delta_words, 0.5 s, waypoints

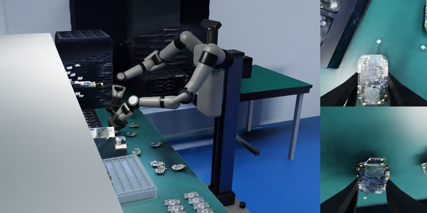R -301 805 2026, -21 98 0, 1 1 -100, 36. L -272 807 1804, -37 82 43, 76 0 65, 36. Camera 829, 0 34 94, 100 0 0

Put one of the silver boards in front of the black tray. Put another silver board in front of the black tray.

R left 4 up 1 near 4 tipaway 0 open 19 L down 3 tipaway 0 open 19
